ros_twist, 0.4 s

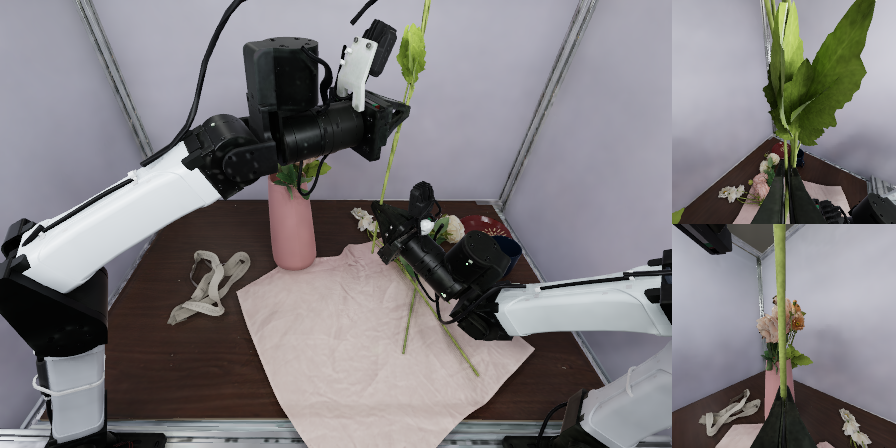R 299 -75 324, 71 63 32, 66 -75 0, 1. L 286 -90 503, 56 -83 -2, -83 -56 -3, 3. Camera -157 0 667, 77 0 -64, 0 -100 1

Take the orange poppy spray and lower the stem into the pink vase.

right_twist: {linear: {x: 0.000, y: 0.000, z: -0.005}, angular: {x: -0.01, y: 0.01, z: 0.00}}
right_gripper: {position: 0.000}
left_twist: {linear: {x: 0.000, y: 0.000, z: 0.001}, angular: {x: 0.00, y: 0.00, z: -0.01}}
left_gripper: {position: 0.000}
